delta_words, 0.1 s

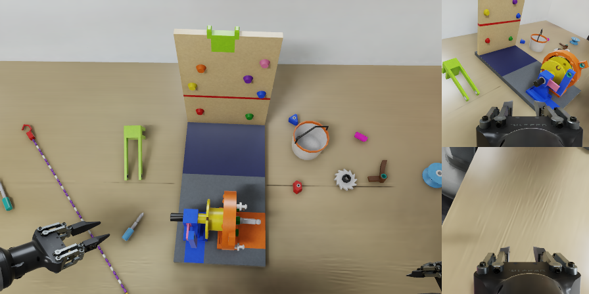R 410 829 85, -21 97 11, -34 -18 92, 39. L -246 744 181, 68 56 48, 67 -20 -72, 36. Camera 913, 0 90 45, 100 0 0

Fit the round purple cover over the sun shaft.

R right 61 down 8 near 21 tipnear 4 ccw 2 tipright 7 open 1 L right 0 tipaway 0 close 1
